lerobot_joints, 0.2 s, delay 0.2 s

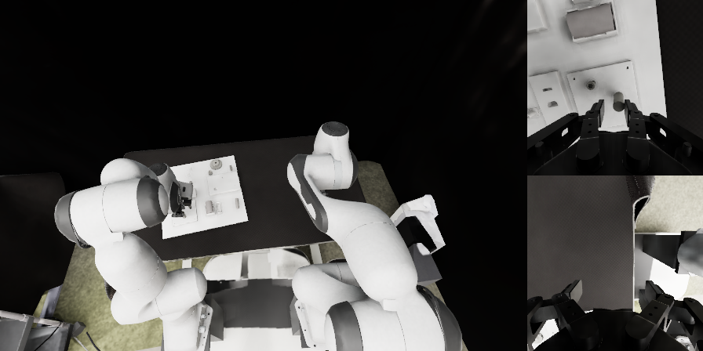R joints -1 -41 1 -155 1 112 44, 323 -249 309, -2 0 -100, -100 0 2, 85. L joints 13 7 -5 -154 0 162 54, 408 303 64, 1 -1 -100, -100 3 -1, 29. Camera -175 -33 1194, 55 -3 -83, -6 -100 -1
{"right_j1.pos": -0.5, "right_j2.pos": -41.3, "right_j3.pos": 0.6, "right_j4.pos": -154.5, "right_j5.pos": 0.7, "right_j6.pos": 112.3, "right_j7.pos": 44.2, "right_grip.pos": 100, "left_j1.pos": 12.6, "left_j2.pos": 6.6, "left_j3.pos": -4.9, "left_j4.pos": -154.5, "left_j5.pos": 0.4, "left_j6.pos": 161.8, "left_j7.pos": 54.3, "left_grip.pos": 34}

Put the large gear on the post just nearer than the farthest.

{"right_j1.pos": -0.5, "right_j2.pos": -41.3, "right_j3.pos": 0.6, "right_j4.pos": -154.5, "right_j5.pos": 0.7, "right_j6.pos": 112.3, "right_j7.pos": 44.2, "right_grip.pos": 100, "left_j1.pos": 10.7, "left_j2.pos": 7.8, "left_j3.pos": -7.7, "left_j4.pos": -143.8, "left_j5.pos": 1.9, "left_j6.pos": 151.7, "left_j7.pos": 64.9, "left_grip.pos": 36}
